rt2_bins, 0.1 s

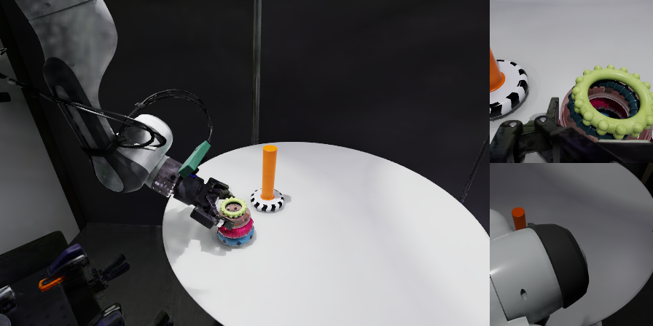R 529 -109 68, 52 -70 -50, -80 -60 0, 88. Camera 185 -493 500, 61 63 -48, 71 -70 -1

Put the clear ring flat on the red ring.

0 126 130 133 128 128 128 0
